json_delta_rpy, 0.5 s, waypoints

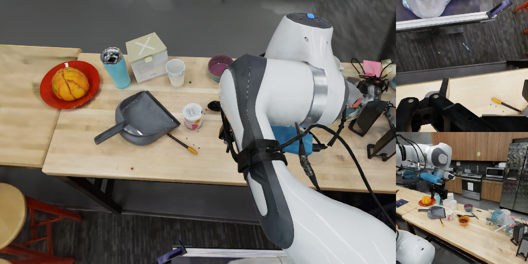R 275 63 399, -27 17 -95, 20 97 11, 88. Camera 24 171 1027, 45 1 -90, -1 -100 -1

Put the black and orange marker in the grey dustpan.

{"arm": {"position": {"x": 31.8, "y": 27.9, "z": -40.8}, "rotation": {"roll": -2.3, "pitch": -3.6, "yaw": 15.5}, "grip": 0.79}}
